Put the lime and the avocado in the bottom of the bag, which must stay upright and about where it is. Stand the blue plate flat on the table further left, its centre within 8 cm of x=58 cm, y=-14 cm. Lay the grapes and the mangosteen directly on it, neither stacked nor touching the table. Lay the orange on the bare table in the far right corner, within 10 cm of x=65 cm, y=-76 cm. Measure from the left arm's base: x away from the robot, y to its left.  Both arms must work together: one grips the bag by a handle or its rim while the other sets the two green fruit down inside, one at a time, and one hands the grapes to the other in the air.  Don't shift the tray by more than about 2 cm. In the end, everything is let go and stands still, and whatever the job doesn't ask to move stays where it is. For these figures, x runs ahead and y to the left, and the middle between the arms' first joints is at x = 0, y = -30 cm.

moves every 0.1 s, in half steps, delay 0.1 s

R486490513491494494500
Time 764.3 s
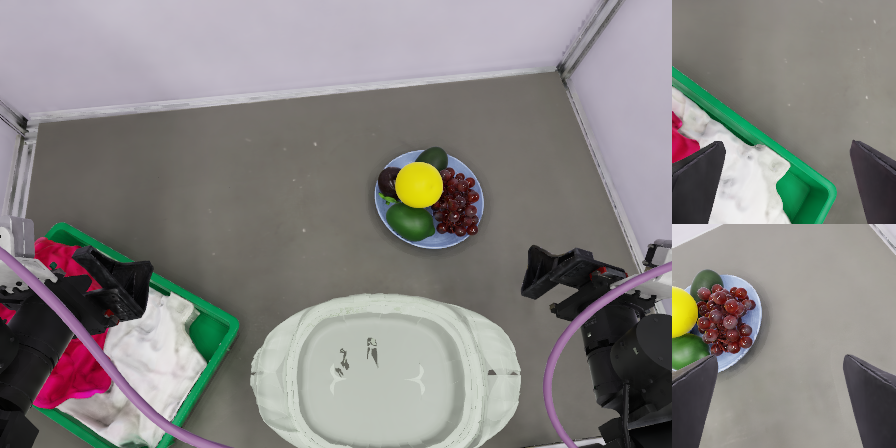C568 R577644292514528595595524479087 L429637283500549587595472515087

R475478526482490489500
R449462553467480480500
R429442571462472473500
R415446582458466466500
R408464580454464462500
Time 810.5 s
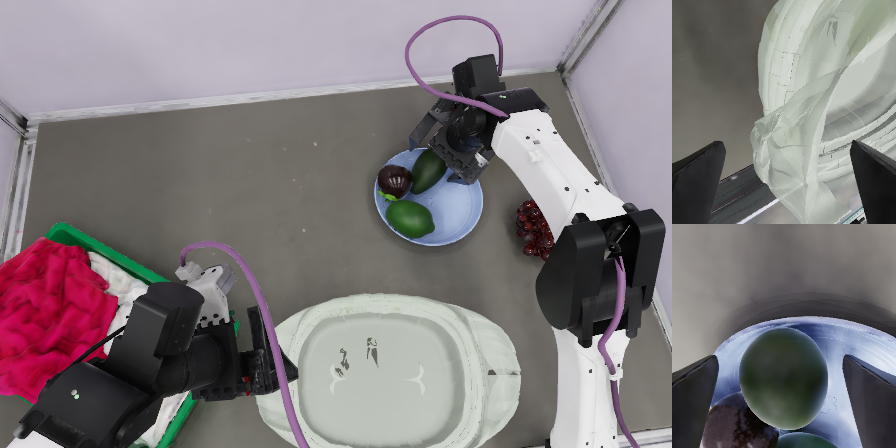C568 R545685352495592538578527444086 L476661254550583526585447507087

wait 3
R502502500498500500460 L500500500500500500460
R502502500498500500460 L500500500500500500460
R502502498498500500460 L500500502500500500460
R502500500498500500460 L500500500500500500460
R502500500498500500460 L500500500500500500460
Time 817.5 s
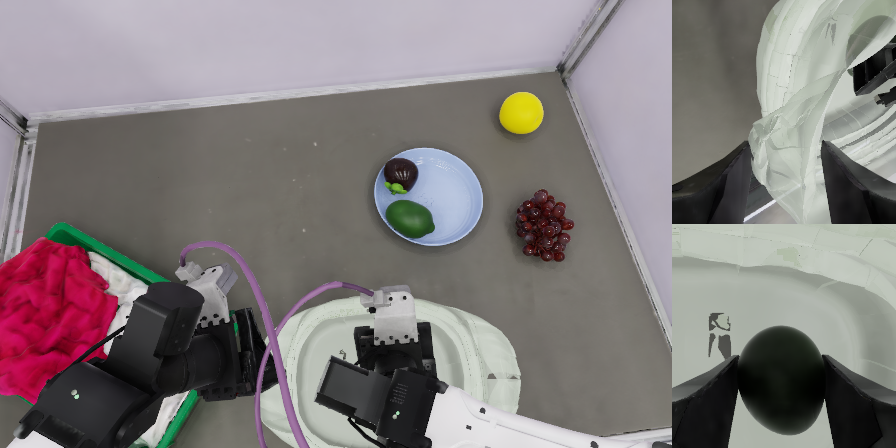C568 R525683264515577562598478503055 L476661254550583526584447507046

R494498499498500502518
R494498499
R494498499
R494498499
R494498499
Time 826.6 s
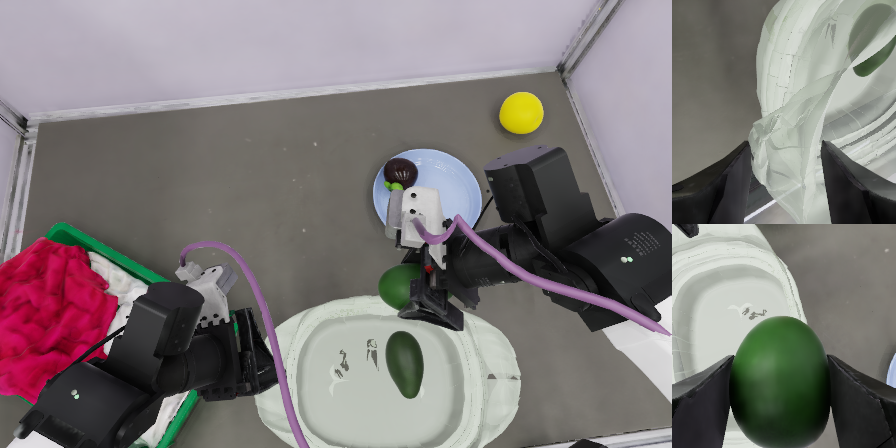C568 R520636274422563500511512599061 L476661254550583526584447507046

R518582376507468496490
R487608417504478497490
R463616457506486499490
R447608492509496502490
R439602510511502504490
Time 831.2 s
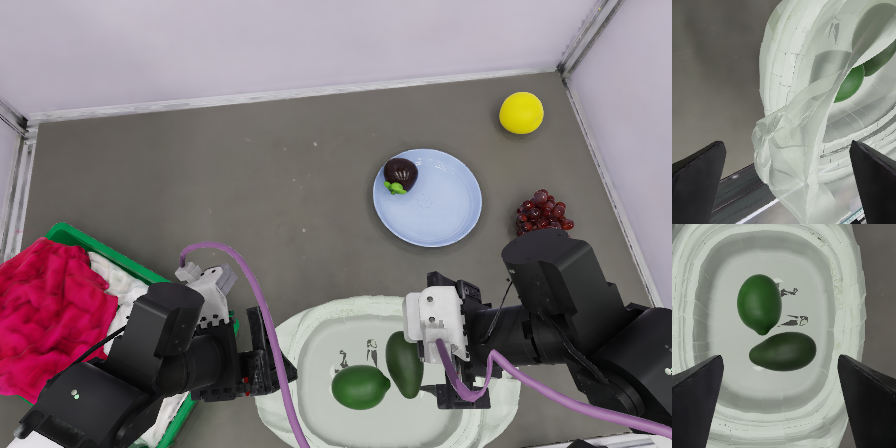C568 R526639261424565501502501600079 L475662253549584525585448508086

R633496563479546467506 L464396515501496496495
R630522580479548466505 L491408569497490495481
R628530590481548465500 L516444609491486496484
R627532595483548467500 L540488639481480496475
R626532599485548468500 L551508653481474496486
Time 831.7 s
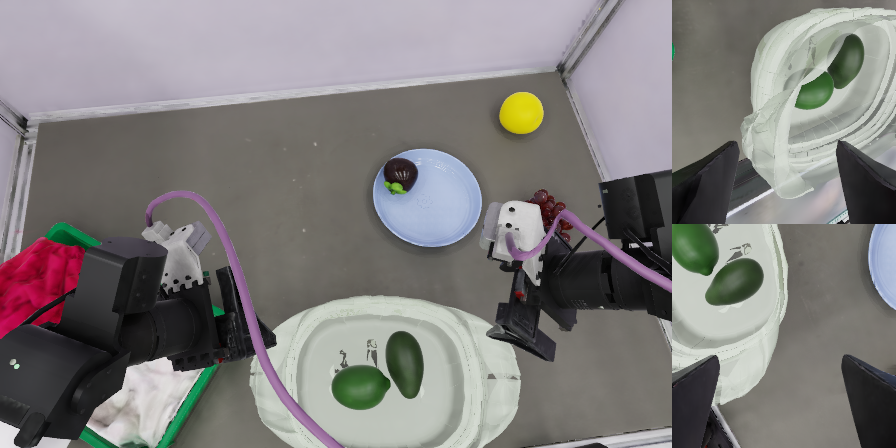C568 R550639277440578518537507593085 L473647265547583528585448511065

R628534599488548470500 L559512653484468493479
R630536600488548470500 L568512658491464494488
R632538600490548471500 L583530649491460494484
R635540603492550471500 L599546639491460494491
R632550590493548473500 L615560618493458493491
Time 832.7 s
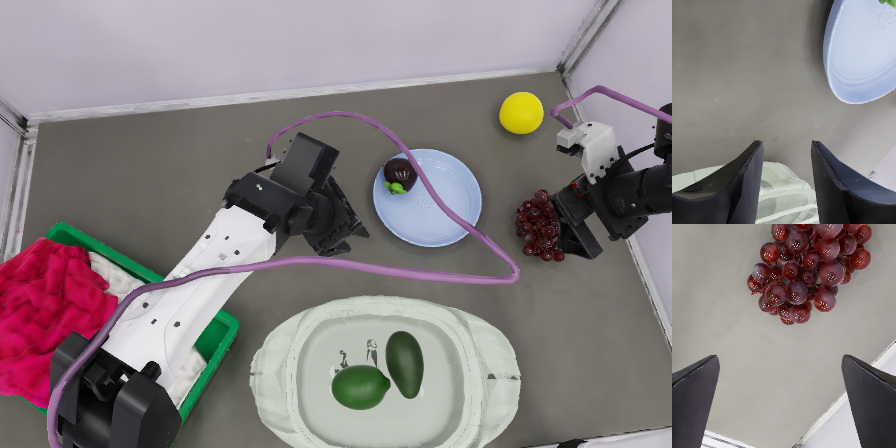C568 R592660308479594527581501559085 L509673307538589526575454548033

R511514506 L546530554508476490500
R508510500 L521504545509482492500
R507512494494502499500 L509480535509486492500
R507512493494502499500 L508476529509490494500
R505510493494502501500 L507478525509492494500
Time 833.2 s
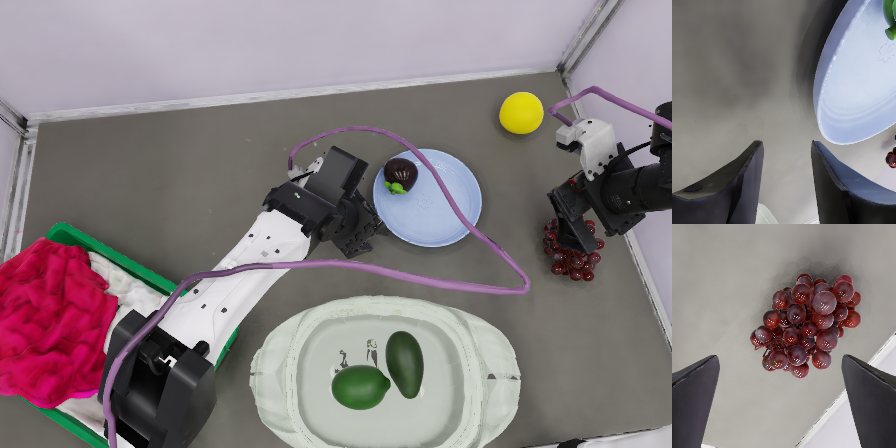C568 R593661311481593530582498558085 L516682311537588529570453553033

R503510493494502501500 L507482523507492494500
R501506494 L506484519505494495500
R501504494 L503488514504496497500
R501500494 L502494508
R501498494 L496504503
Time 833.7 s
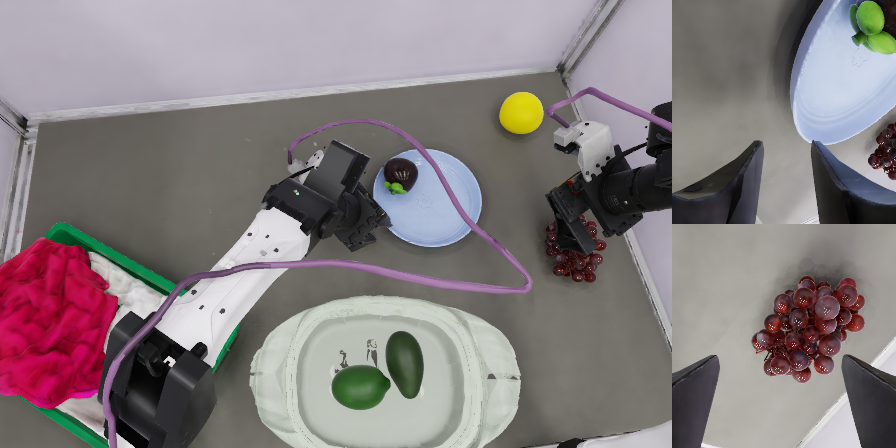C568 R593663310481594529582499557085 L517679314539586533567449554033

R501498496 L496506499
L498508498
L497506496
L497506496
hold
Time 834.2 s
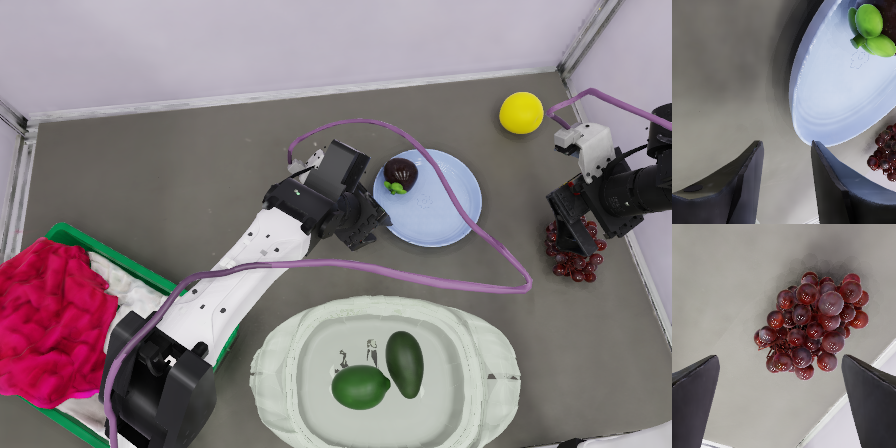C568 R593663310481594527582500557085 L517679314538586533567449554033

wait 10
R518498486495500495500 L515504503498494498500
R537500472488502492500 L533506510498488498500
R558502456479502488500 L538520517498486498500
R569502445474502485500 L545530522498490498500
R554520456479498486500 L535532513498494498500
R536538468482496489500 L525528511
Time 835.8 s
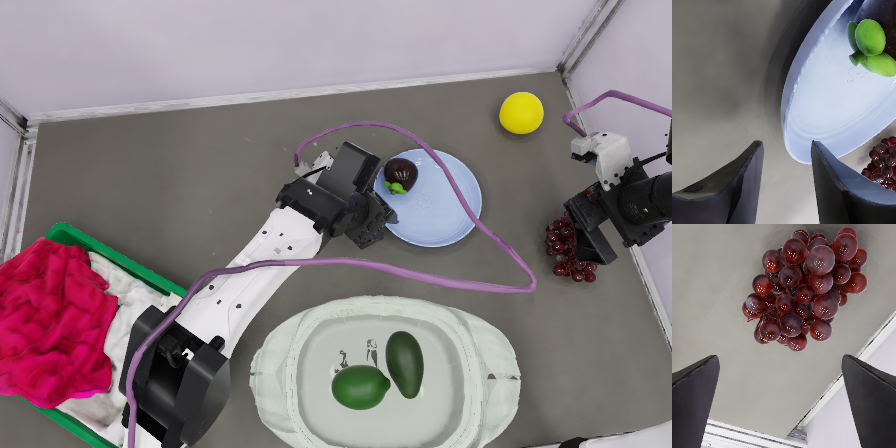C568 R601663304486597520585501553085 L521683317537587534565450558033

R515554485488494492500 L516524507
R502570491489494496500 L516516511
R500570498493494497500 L516508511505498497500
R502560508499496496500 L516502511505500497500
R502550512501496496500 L516496511505500497500
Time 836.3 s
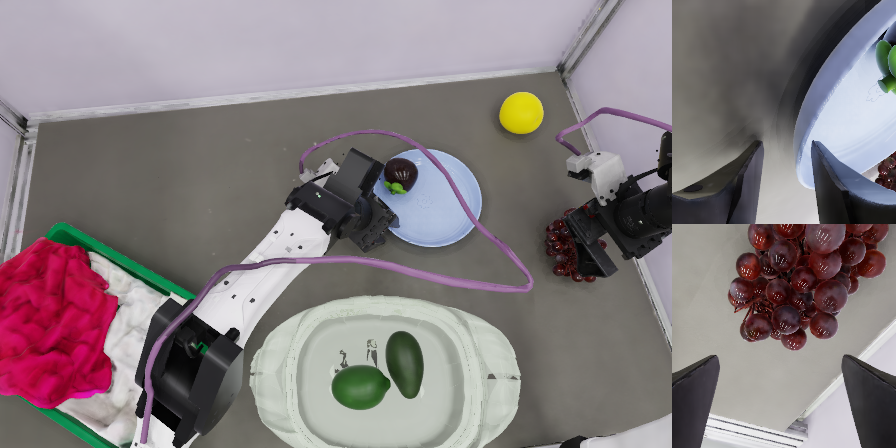C568 R604672301488598513585503553085 L522689317536588532564452560033

R503544514501496496500 L516494509505500497500
R500534510 L516492509505500497500
R499526504 L516490509505500495500
R496518501 L516490507505500497500
R496514499 L513492505
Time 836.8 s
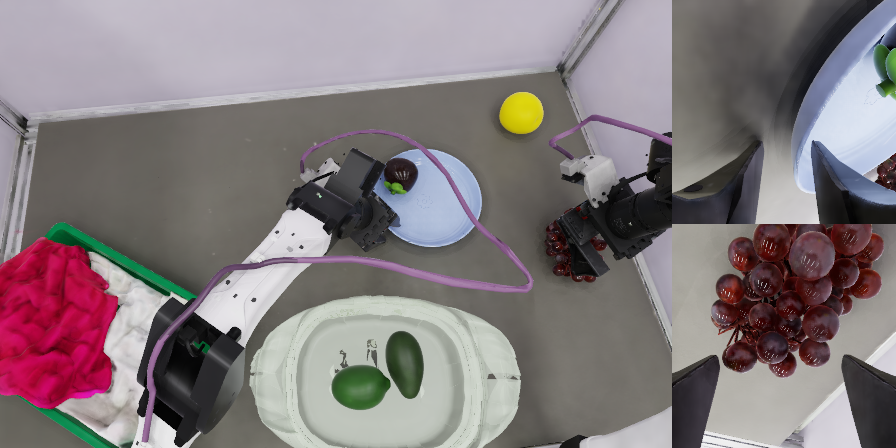C568 R605676303489598515585502553085 L523689318536587533564451560033

R495516497 L509494502
R495514495 L504498501
R495514495
R495510497 L496502501
R498504500 L496502501
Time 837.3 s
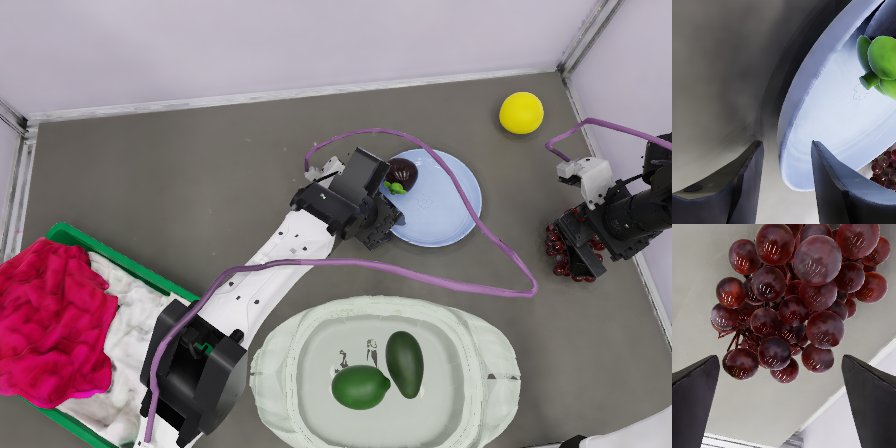C568 R605678303489599514584502554085 L525688318537586534564450558033

L496502501
L496502501
L496502501
hold
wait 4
R500500500500500500460 L498500498500498500468
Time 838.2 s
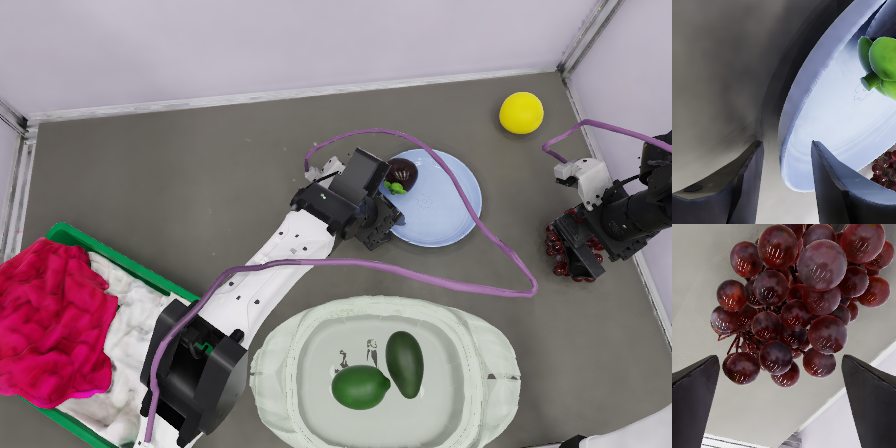C568 R605678303490599513584501555085 L525688318537586534564450558033

R500500500500500500460 L498500498500500500468
R500498500500500500460 L498500498500500500480
R500498500500500500460
R500498500502500500460
R500498500502500500460
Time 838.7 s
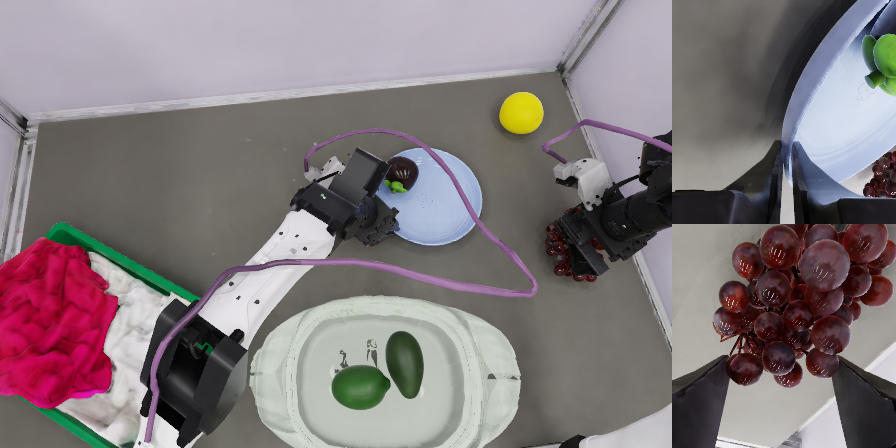C568 R605678303490599513584502555069 L524688319537586534564450559005

L498478498494500493497
L496456501490500490497
L475442509487500486497
L459428518485500485497
L433444530489502488497
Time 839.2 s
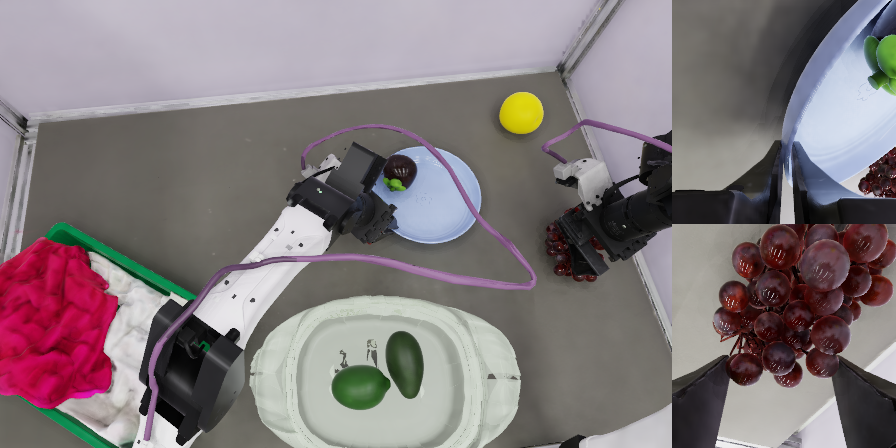C568 R605678303490599513584502555069 L523685319538587532562451561005

L415464533492504491497
L406484527493508495497
L406490521495512497497
L410488518497514496497
L413486515501516496497
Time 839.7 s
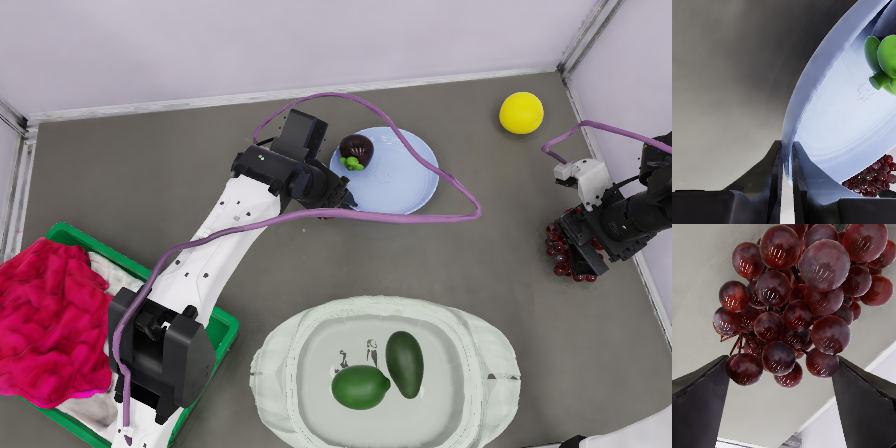C568 R605678303490599514584501555069 L503682327538588528558454567005

L413484513501516496497
L411484512503516495497
L407482506501516496497
L407482504503516493497
L408480498501516494497
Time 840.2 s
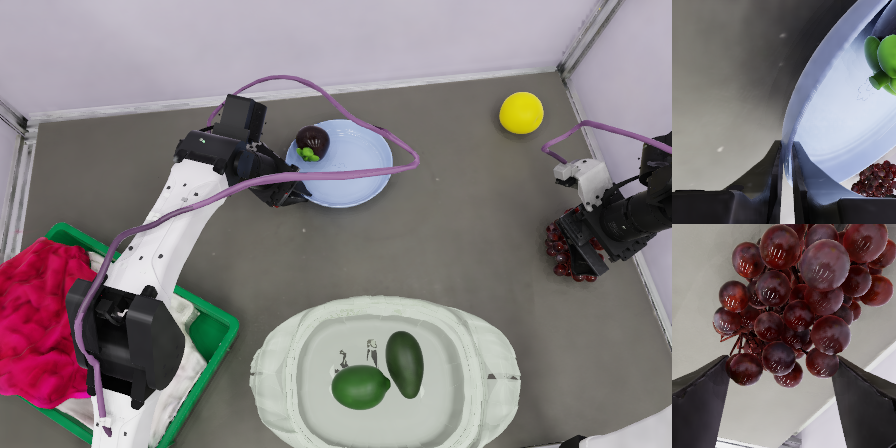C568 R605678303490599514584501555069 L482683332537589527559455567005

L407478496502516491497
L409476492502516491497
L408474490504516491497
L409474486504514489497
L411472483506514489497
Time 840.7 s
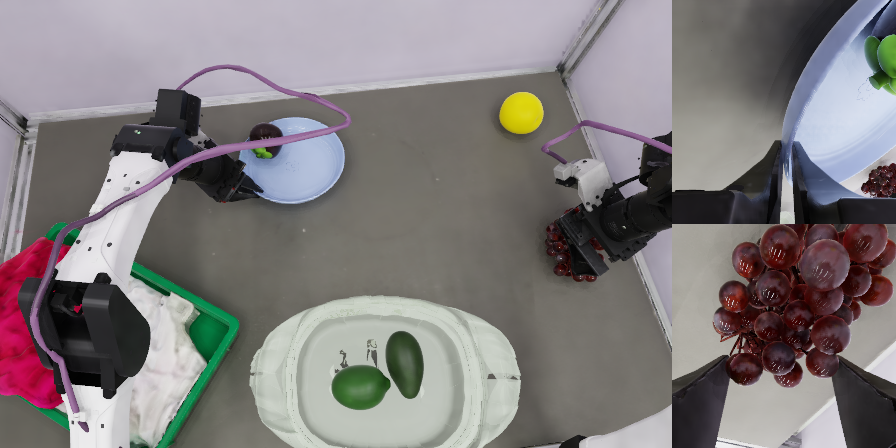C568 R605678303490599514584501555069 L460684334537589526559456567005

L412470479506514489497
L412462479508514488497
L416460476510514490497
L419460473510514490497
L442476475515514493497
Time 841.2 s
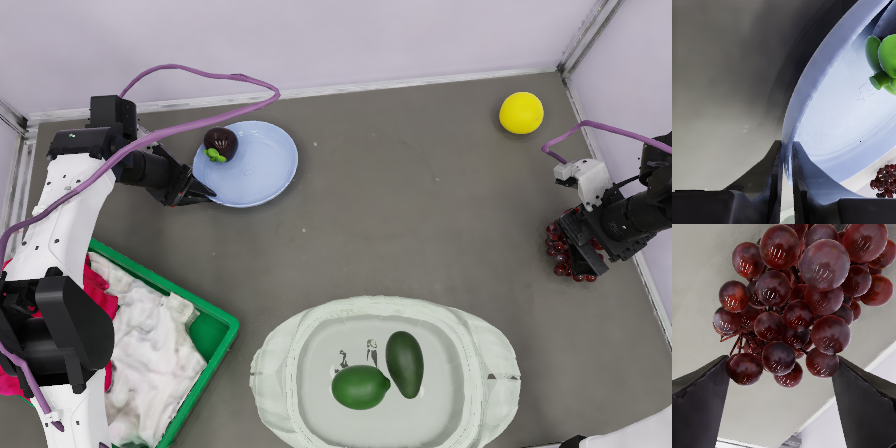C568 R605678303490599514584501555069 L438686332539589526558455568005

L463488477518514498497
L488498482519514504497
L496504491520510510497
L502498498516508509497
L504494499511508506497
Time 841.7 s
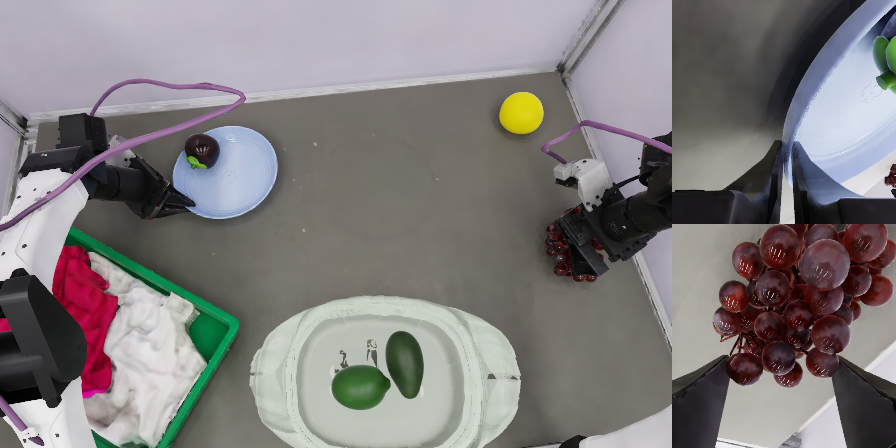C568 R605678303490599514584501555069 L430689329540586532560450562005

L504492499505506505497
L504490497505506505497
L504490497503506504497
L505490497503506504497
L505490497503506504497
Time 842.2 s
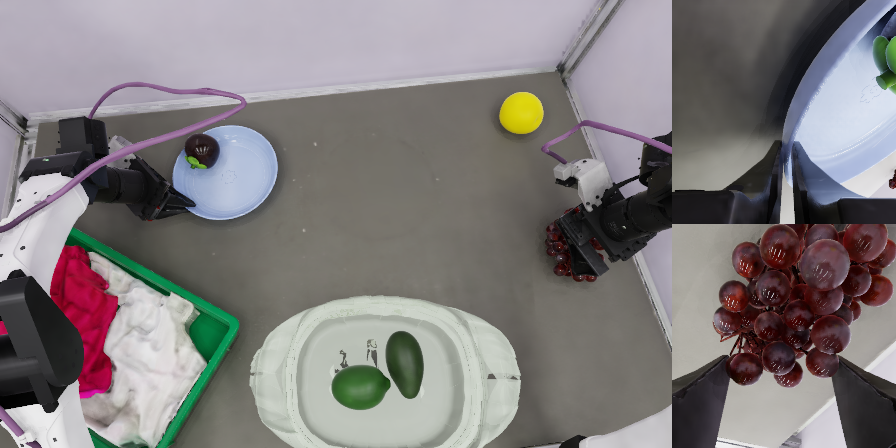C568 R605678303490599514584501555069 L430689329539586533561449561005

L504490497503506504497
L505490497
L505490497
L505490497
L505490497
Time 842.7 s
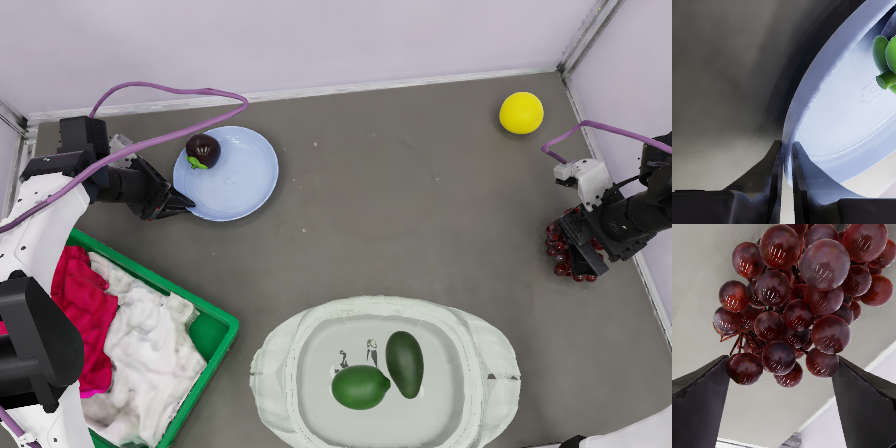C568 R605678303490599514584501555069 L430689329538586534563449559005

L504492497
L504492497
L504492497
L504492499
L502492500
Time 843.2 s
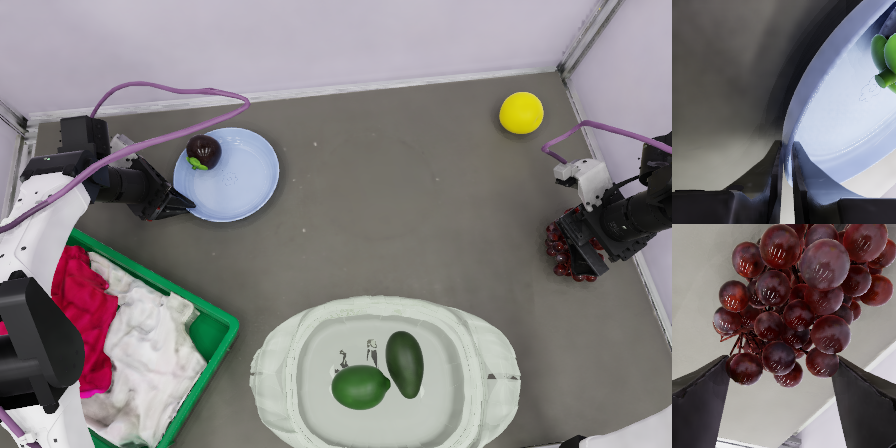C568 R605678303490599514584501555069 L430689328538587533564450559005

L502492502
L503494504
L501494504
L501494504
L501494504
L501494504
L501494504
L501494504
L501496504502500498528
L501496504502500498528
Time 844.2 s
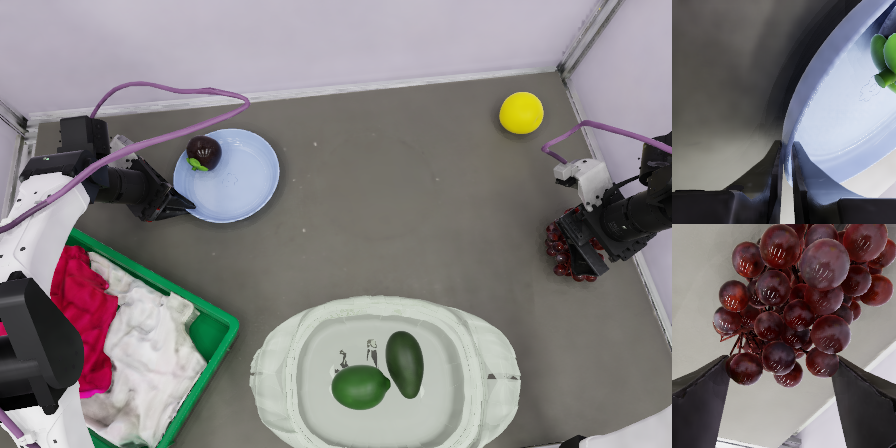C568 R605678303490599514584501555069 L431688328538587532563450559006

L499498504502498500524
L496504503
L495508503
L496512499
L495514497
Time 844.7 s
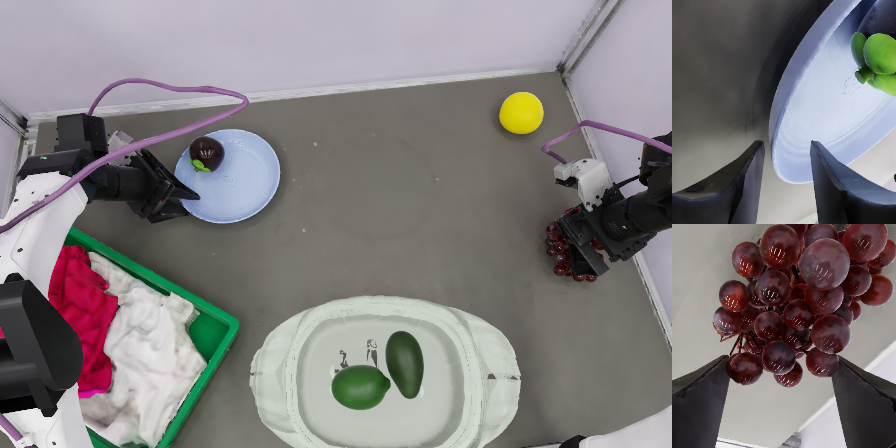C568 R605678303490599514584501555069 L431686329540585534563448557031

R500470500 L495490497
R500440500 L496466499
R486410513503500504490 L503436504500500502500
R476386531507502507490 L510410510506502501500
R433412561515502515490 L544402524524508495513
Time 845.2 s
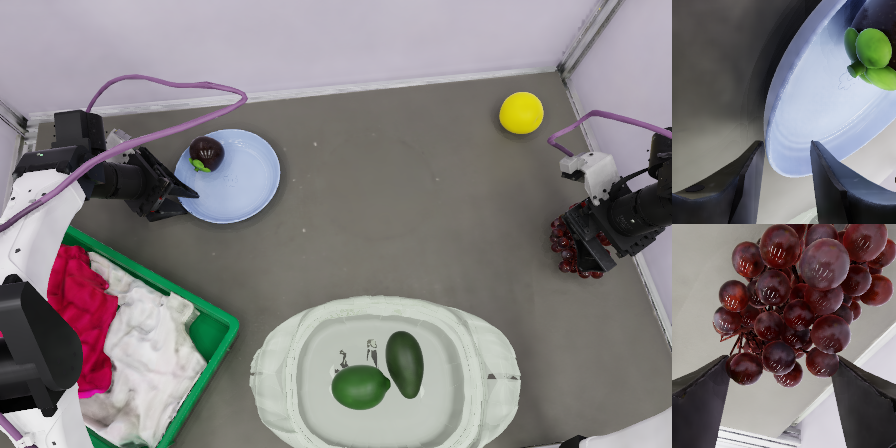C568 R605671304490598515584500555069 L431683329540585534563448558031

R390450579518504527490 L578404533539514490513
R354486587517504535490 L611404535554522483520
R340498596518506541490 L630408537561526478511
R339498604519508545490 L630408529566530474518
R338494606520508547490 L621404525568530474511
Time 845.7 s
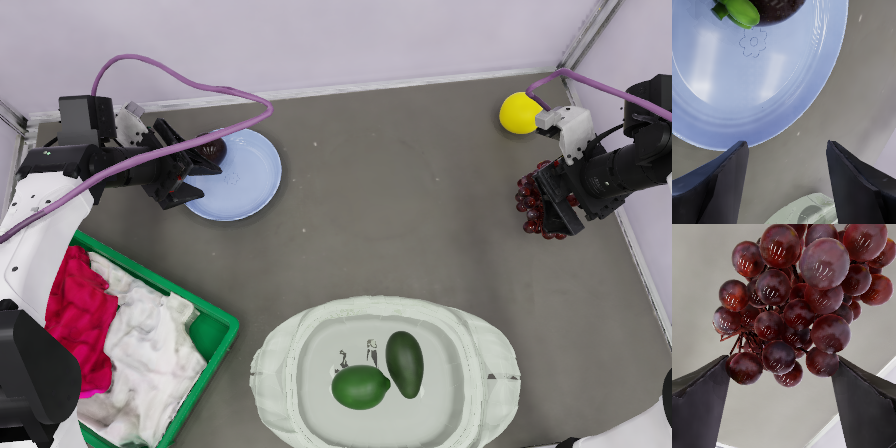C568 R584661316478594526582504557069 L446668332548573548564433539055

R332486599518506549490 L618396507570532474519
R326480590517502552490 L617384495572534473512
R317474576515500554490 L621386484570536474517
R314470568511496555490 L626388479568538474510
R311464554507494556490 L615416495555532479510
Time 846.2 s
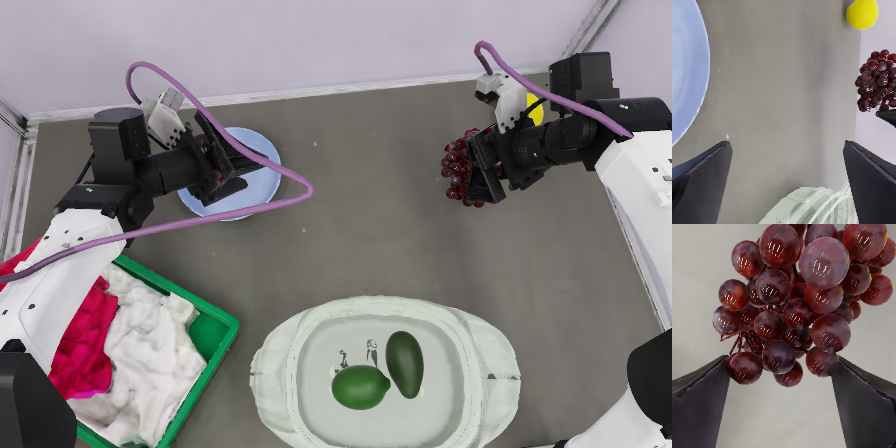C568 R554659328456583533579519559069 L468655329567546558556417501080

R309460547505492556490 L604444512542524483500
R312458530503488555490 L565468520529514490500
R314454517499486555490 L533488520517506494500
R335454511498486549490 L511504522509502496500
R356456506497486544490 L502512520
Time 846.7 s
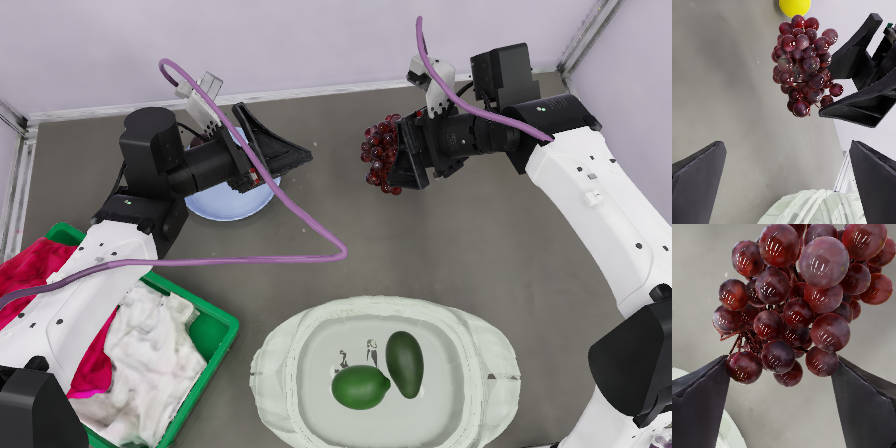C568 R521654330433569529567538564068 L484644328577529557548415477086

R406468511498492533490 L502516520
R444478517500496522490 L502518518
R472486522503498516490 L501518516
R480492522502498512490 L500510510
R482492522504498511490 L499498506
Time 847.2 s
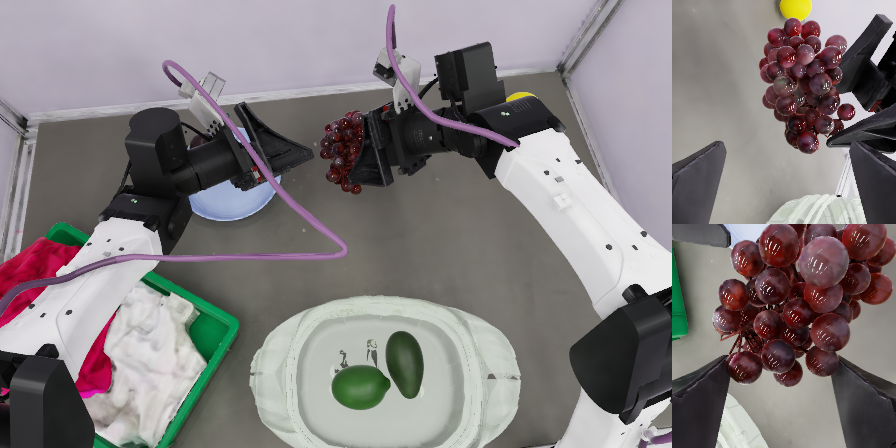C568 R509650329424561525559547565068 L484647330577528557548415477086

R482494522504498511490 L500490502
R486496521504498509490 L500492502
R491496514503498505490
R496494509
R500494502
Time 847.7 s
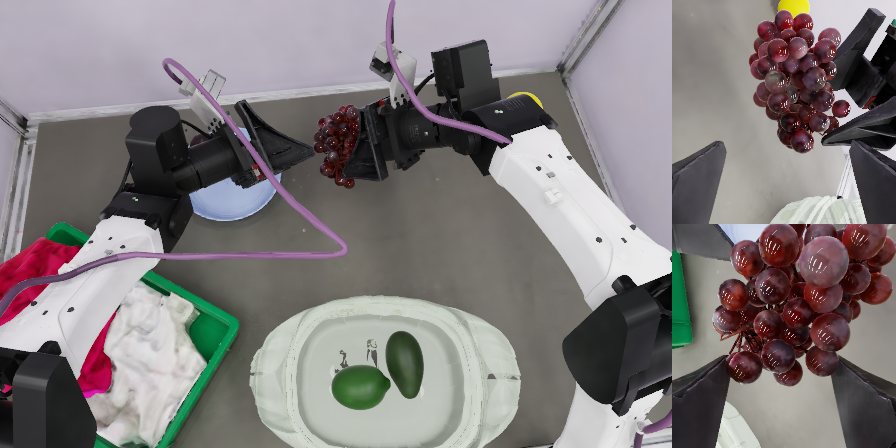C568 R506650331422557524556549567068 L484646331578527557547415475086

R502496500
hold
hold
L516494507497498496500
L533486514497496495500
L548490527497496495500
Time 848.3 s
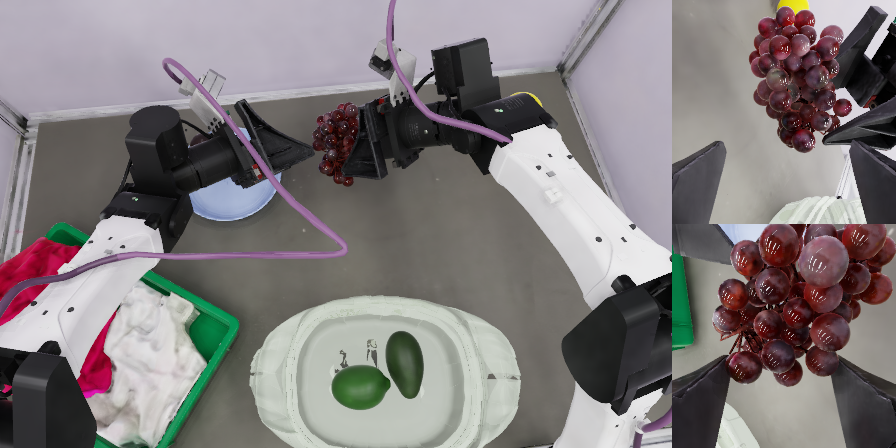C568 R506649332421556525556549567068 L485645331578526557546415475086

L560504535
L554518536
L540528535496494501500
L527528531496494501500
L520524531496492501500
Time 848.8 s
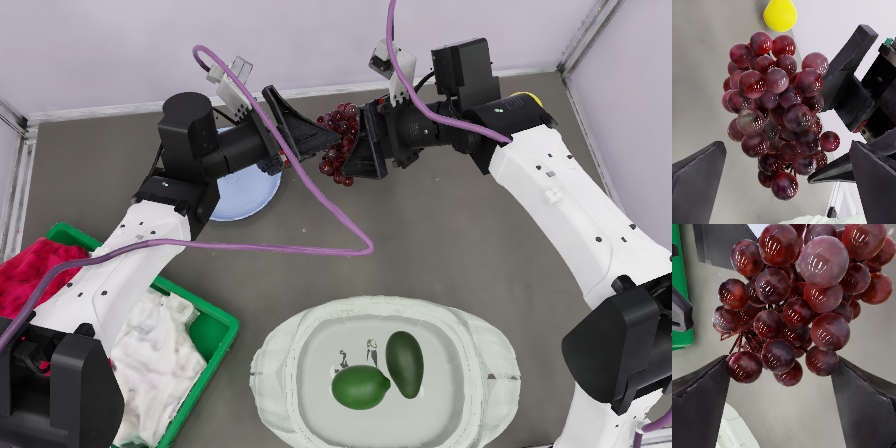C568 R506649332421556525556549567068 L494645336579524556544414475086

L517518521496494501500
L513514512496494503500
L509510506
L505508505
L505510503
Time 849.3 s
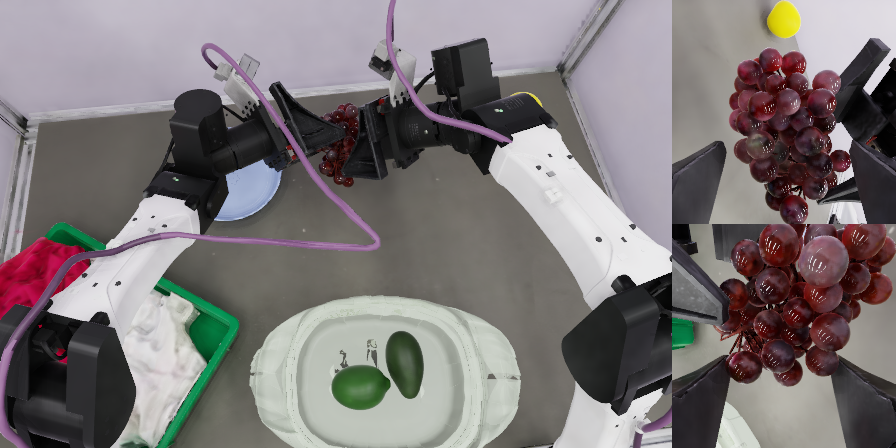C568 R506650331421556524556549567068 L496646339579524557544414475086

L505512503
L504510501
L504508501
L500506502
L498504502
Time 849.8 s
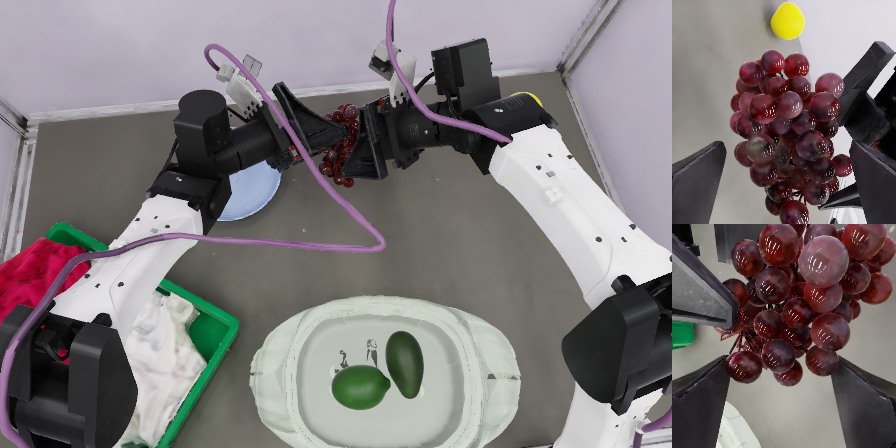C568 R506650331421557524556549567068 L496647339577525558545414477086

hold
hold
hold
hold
L500498500502500500460
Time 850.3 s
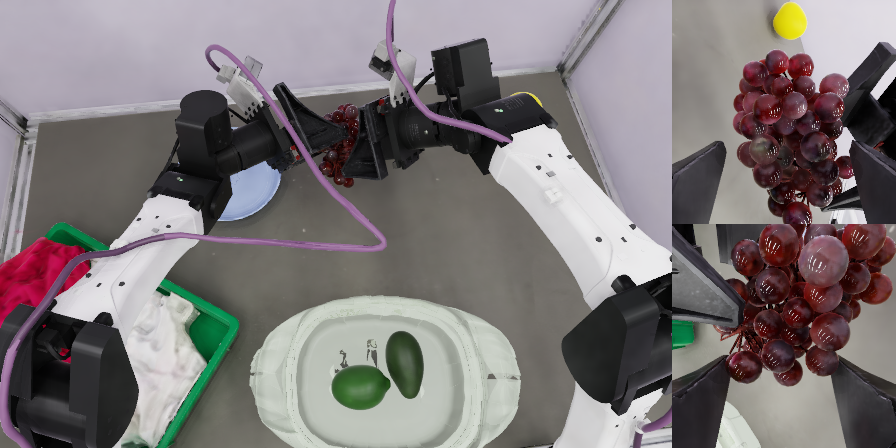C568 R506650331421557524556549567068 L496648339577526558546414478086

L500498500502500500460
L500500500502500500460
L498500500502500500460
L498500500502500500460
L498502500500500500460
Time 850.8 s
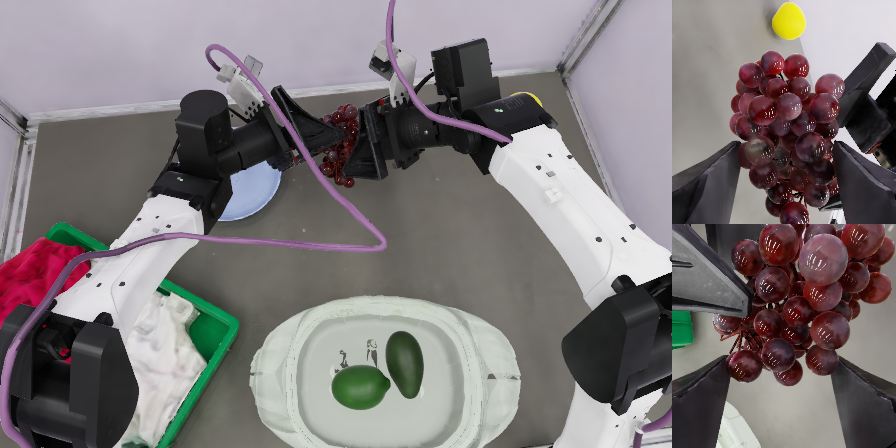C568 R506650331421557524556549567068 L497647339577526558545414478062

hold
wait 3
R500498500500500502520
R500498500500500502520
R500498500500500502518
hold
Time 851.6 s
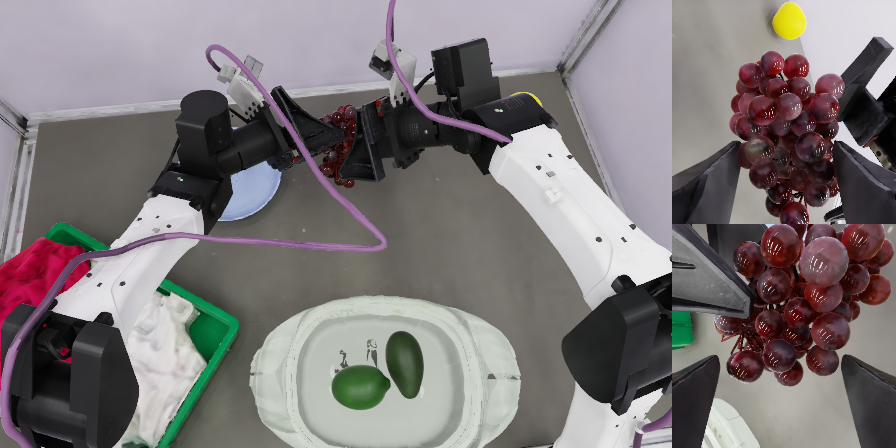C568 R506650331421557525556549567086 L497648339577526558545414478062

L500496498
R499502496 L500494498
R499504496 L500494498
R516494491 L502494498
R534482485 L502496498
R553470479 L500496498
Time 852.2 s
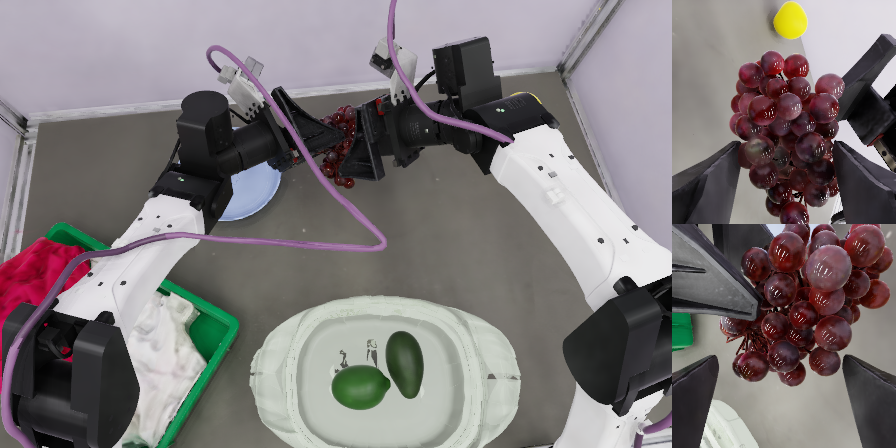C568 R506648332421556525556548567086 L497648340577526558545414478062

R568464472 L500496498
R584464469495498497500 L500496498
R591472465493496495500 L500494498
R609476464489494494500 L484502511506498511490
R620476466489492496500 L468510525509496523490
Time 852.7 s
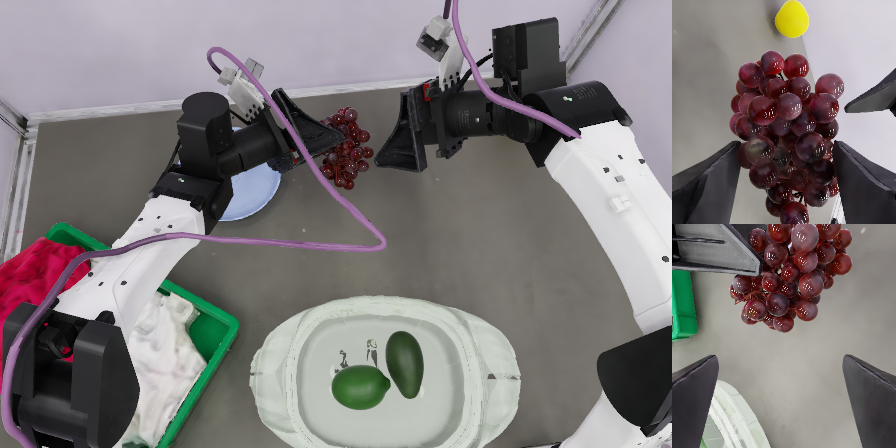C568 R521638330421554529558547567086 L497649339577527558546414478062

R608472468491492498500 L440524537511494543490
R589470466494490499500 L416534550511492557490
R546482464494488501500 L391550546510494569490
R514492467494488501500 L380572534503498577490
R494500473492490502500 L378586510496506580490
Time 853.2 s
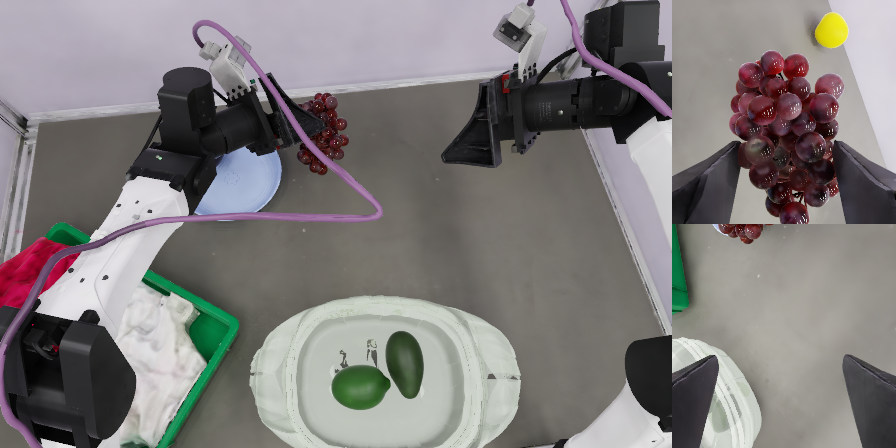C568 R541633328423556530559547566086 L485649347568538563566430471062

R492500481494492501500 L378586492490510582490
R493500483495494503500 L378584470488518580490
R493498487496494503500 L375578456486524580490
R494498489496494503500 L390588451483524569490
R494498493 L407598453483524558490
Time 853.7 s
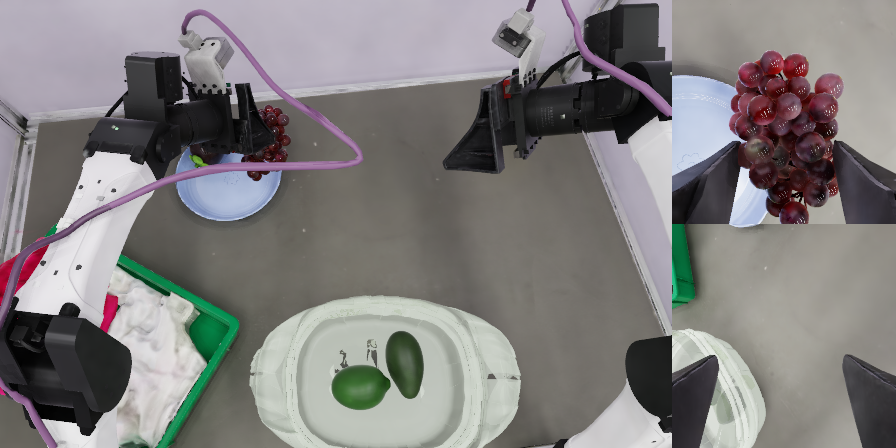C568 R540633326422556526557549566086 L463658347548563560587465466062

R495500497 L439598461484518540490
R496504501 L465592470485512526490
R498510502 L485582476487508515490
R498508502 L493568485489504508490
R499508504 L496546493495502505490
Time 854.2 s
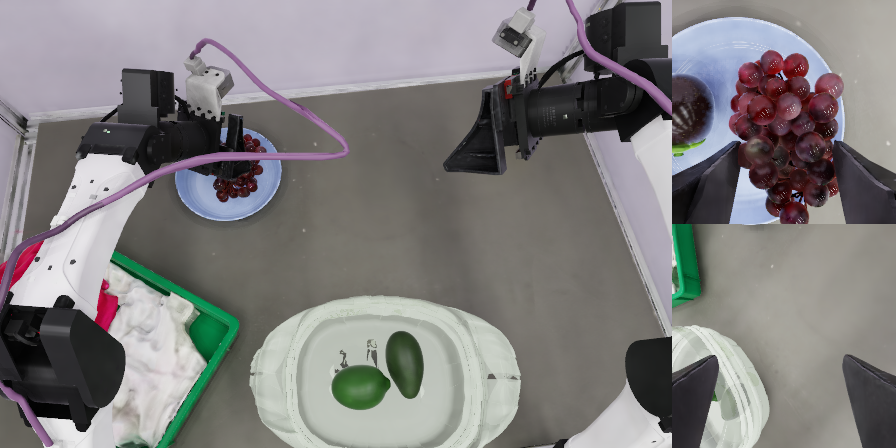C568 R540632325421556525556549567086 L453670342539575553590481460062

R499508504 L496528499
R499508504 L498520500
R501508504 L498512500
R501508504 L500512500
R501506504 L499514496
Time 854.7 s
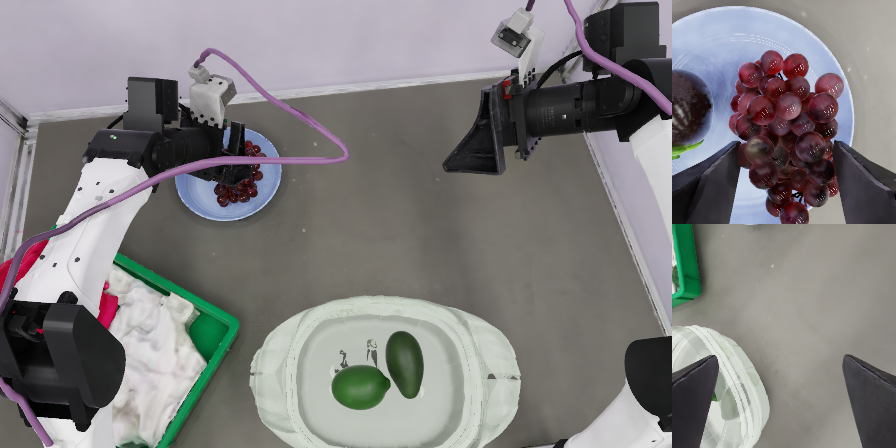C568 R540632325421556525556549567086 L453673342539576552590482460062

R501504504 L499514496
L499512496
L499512496
L499510496
L500506498
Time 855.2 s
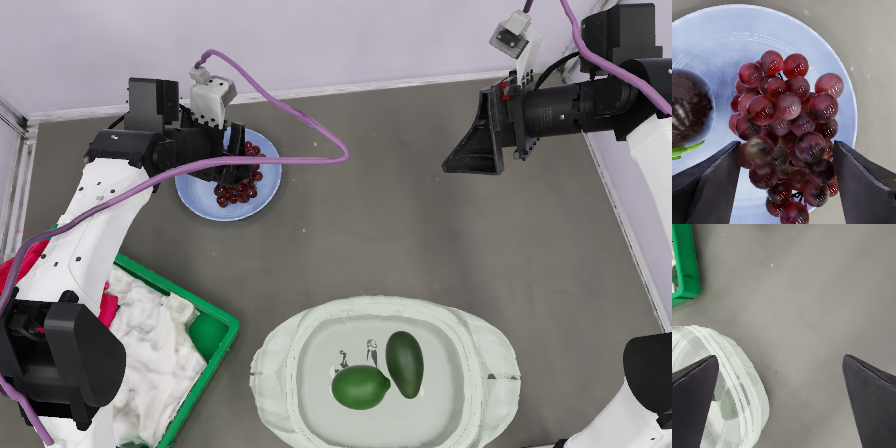C568 R540633325421556524556550567086 L453674342538576552590482460062

hold
hold
hold
L500496498
L500496500
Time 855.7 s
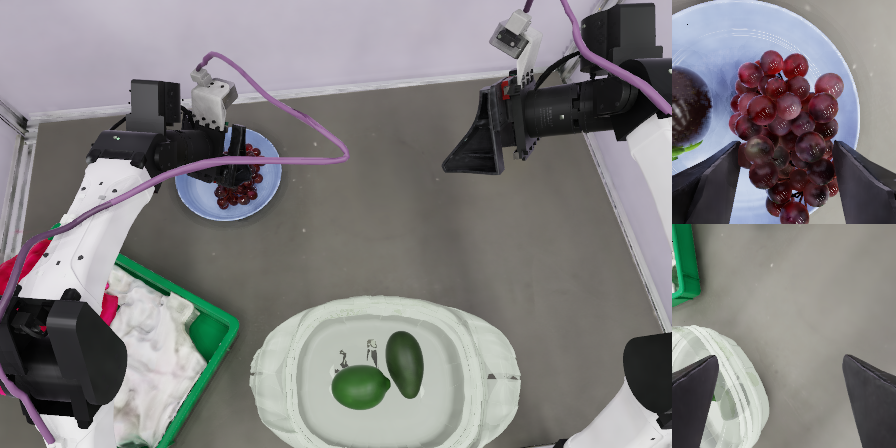C568 R540633325421556524556550567086 L453675341538577551590482460062

L500496500
L500494500
L500494502
L500496502
L500494502
L500494502
L500496502
L500496502
L500496502
L500496502502500500526
L500496502502500500526
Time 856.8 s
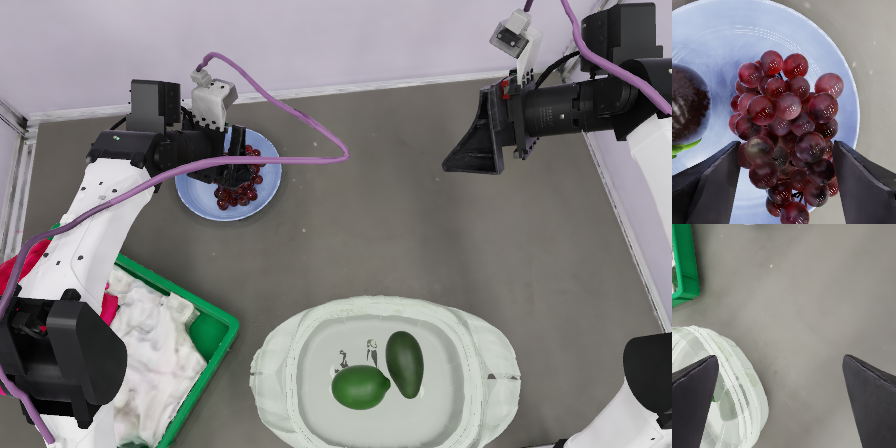C568 R540633325421556524556549567086 L453675341538577551590482460063

L500496502502502500524
hold
hold
hold
hold
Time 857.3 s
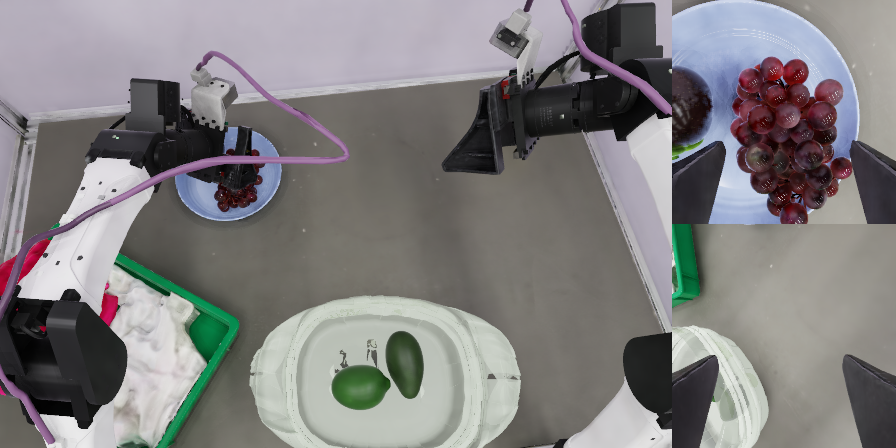C568 R540633325421556524556549567086 L453675341538577551590482460086

L494482489
L488464480
L480444469
L473426458
L471402445
L472392432
L478390409
